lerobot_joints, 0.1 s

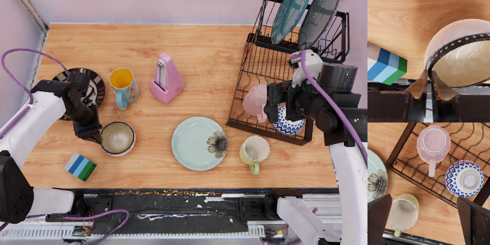R joints -2 60 69 -55 -11 -13, 260 -293 237, 67 16 -73, 25 -97 2, 85. L joints -7 86 59 -61 5 -22, 215 248 82, 1 -9 -100, 26 -96 9, 5. Camera -28 -12 819, 37 -2 -93, -1 -100 2
{"right_j1.pos": -1.5, "right_j2.pos": 60.4, "right_j3.pos": 68.6, "right_j4.pos": -55.5, "right_j5.pos": -11.1, "right_j6.pos": -12.7, "right_grip.pos": 100, "left_j1.pos": -7.4, "left_j2.pos": 86.0, "left_j3.pos": 59.5, "left_j4.pos": -61.5, "left_j5.pos": 4.9, "left_j6.pos": -22.5, "left_grip.pos": 5}

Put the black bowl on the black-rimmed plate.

{"right_j1.pos": -1.5, "right_j2.pos": 60.4, "right_j3.pos": 68.6, "right_j4.pos": -55.5, "right_j5.pos": -11.1, "right_j6.pos": -12.7, "right_grip.pos": 100, "left_j1.pos": -6.8, "left_j2.pos": 85.3, "left_j3.pos": 72.0, "left_j4.pos": -74.9, "left_j5.pos": 4.9, "left_j6.pos": -22.5, "left_grip.pos": 0}
